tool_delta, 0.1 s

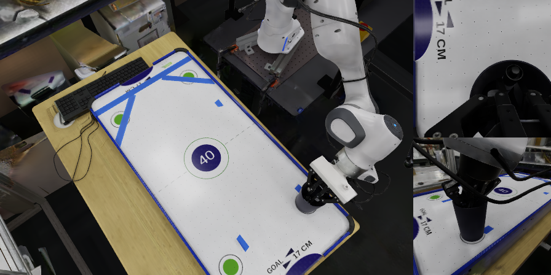R 309 1001 291, -41 87 -27, -54 0 84, 16. Camera 1188, -2 89 45, 100 2 0

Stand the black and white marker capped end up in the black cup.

R500500500500500500487
